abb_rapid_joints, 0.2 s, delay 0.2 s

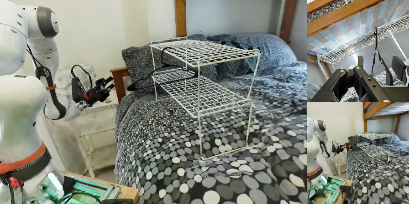R joints 24 42 10 -127 -89 54 18, 477 -8 220, 34 -81 48, -70 -56 -45, 51. Camera -229 -558 490, 82 39 -43, 37 -92 -12
MoveAbsJ [24.3,42.4,9.6,-127.0,-88.9,53.9,18.1], vmax, fine, tool0;
g_MoveTo 50.7;

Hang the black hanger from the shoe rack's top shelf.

MoveAbsJ [23.6,42.0,10.0,-127.3,-88.8,53.8,18.2], vmax, fine, tool0;
g_MoveTo 50.1;
